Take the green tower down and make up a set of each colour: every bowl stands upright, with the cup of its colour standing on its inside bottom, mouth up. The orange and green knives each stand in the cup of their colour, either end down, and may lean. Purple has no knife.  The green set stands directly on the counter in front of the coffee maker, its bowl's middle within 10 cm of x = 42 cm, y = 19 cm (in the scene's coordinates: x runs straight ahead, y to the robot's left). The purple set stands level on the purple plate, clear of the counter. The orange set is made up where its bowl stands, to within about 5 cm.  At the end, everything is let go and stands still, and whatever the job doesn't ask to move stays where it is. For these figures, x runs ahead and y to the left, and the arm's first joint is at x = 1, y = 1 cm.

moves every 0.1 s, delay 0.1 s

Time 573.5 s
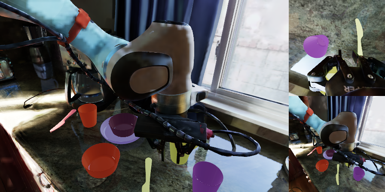C528 R521595341509600501404508528037e418478296

R531490488495504499500
R524498490495503500500
R522503491495502500500
R520506491495502500500
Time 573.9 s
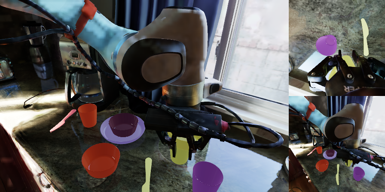C528 R527591339511599501406510531037e419478295

R520507491495502500500
R520507491495502499500
R518505492496502500500
R517507493496502499500
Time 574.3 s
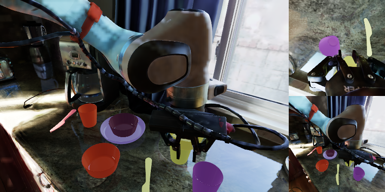C528 R529592338511599499406511533037e421479296

R517508493496501499500
R516509493496501499500
R515508494496501499500
R515506495497500499500
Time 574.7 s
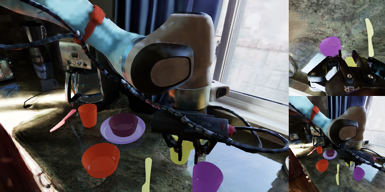C528 R530593338511599498407511535037e422479297

R514505495497500499500
R514504495497500499500
R513504495497500499500
R511504496
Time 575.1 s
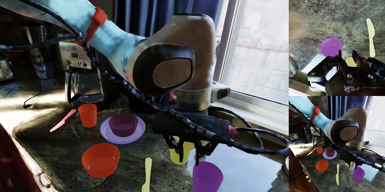C528 R532593337512599497407512535037e423480297

R508503498
R504502500
hold
R498499502
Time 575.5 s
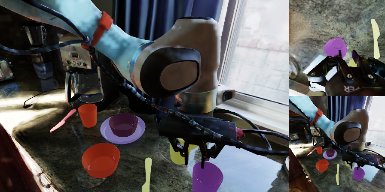C528 R535595336512599495407513535037e425481298

R497498501
R497498500
R497498499
R497499499
